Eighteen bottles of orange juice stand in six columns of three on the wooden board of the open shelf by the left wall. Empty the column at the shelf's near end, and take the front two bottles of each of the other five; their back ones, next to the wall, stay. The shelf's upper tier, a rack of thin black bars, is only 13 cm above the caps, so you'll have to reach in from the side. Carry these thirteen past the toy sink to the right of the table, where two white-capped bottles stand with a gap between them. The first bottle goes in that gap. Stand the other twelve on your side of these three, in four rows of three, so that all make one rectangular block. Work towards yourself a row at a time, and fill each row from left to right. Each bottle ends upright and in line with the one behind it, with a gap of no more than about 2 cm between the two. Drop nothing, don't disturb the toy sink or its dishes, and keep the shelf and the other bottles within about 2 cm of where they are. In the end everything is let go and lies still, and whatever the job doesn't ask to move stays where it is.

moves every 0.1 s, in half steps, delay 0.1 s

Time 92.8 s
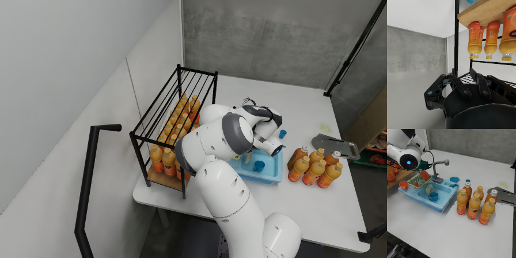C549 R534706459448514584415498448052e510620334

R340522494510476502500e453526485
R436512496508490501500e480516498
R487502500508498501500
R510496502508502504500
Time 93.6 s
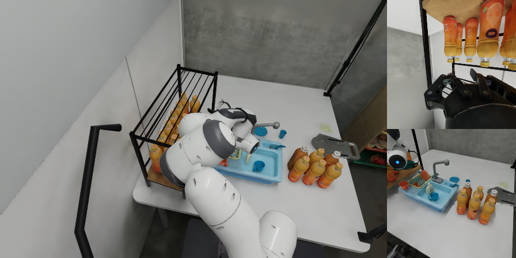C549 R514709459439513579421499439052e502623332

R506500498
hold
hold
R496500498
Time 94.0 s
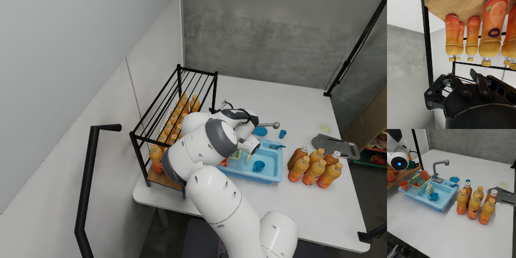C549 R515709459439511579421500439052e503623333

R496500498
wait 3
R488504526
R479510552500498500500
R472516576500496500500e524530540
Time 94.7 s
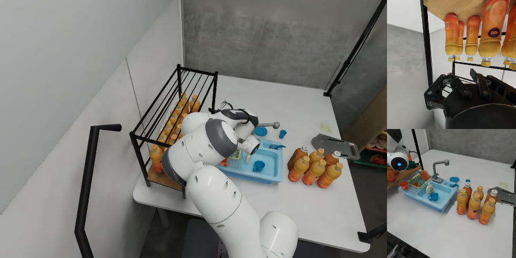C549 R512708461438509578422500438052e504624334

R469524594e533540551
R473528604496496498500
R473528607496494495500
R468530605493494495500
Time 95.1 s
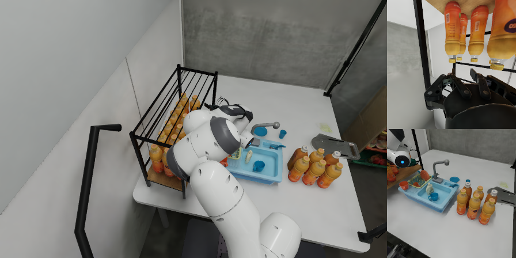C549 R508709472437507578422501437052e507628339

R463534602492494496500e534560553
R464536585490494498500e537550547
R468532574490494498500
R477526566492496496500
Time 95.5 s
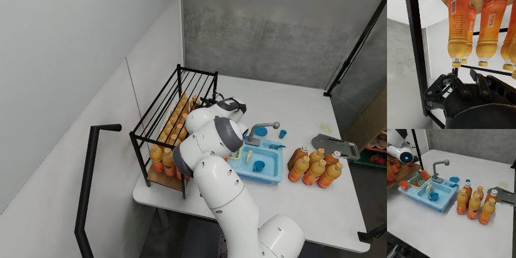C549 R503710484435507576424501435052e511634344

R484524550492498496500
R483528538489498496500e524524522
R482530531489498496500e525520521
R485526526490498498500
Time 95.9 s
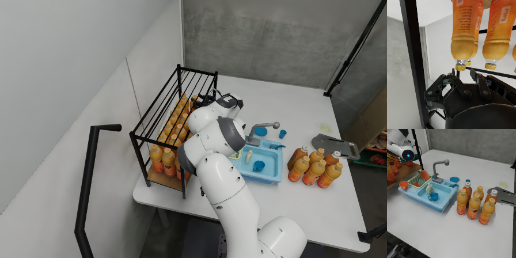C549 R500711490435507575425502434052e513637347

R491520523492500499500
R496522517492500496500
R498526510492500496500
R497528505490498495500
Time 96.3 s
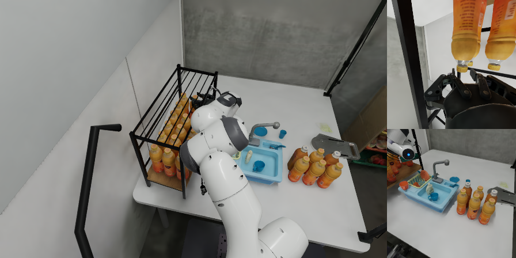C549 R499710492435506575424501434052e515638349

R498530504490498495500
R498528504492500496500
R498528504490500498500
R498524504492500499460
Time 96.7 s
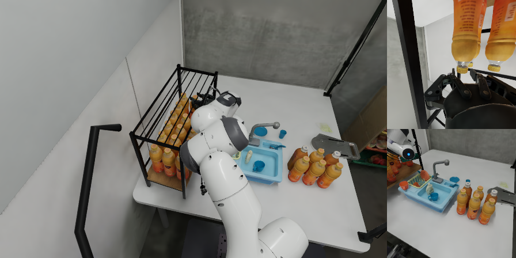C549 R499711492435508575425501434052e515638349

R500516503494500500460
R500508503497500500460
R500502500497500500460
R499500498500500500467
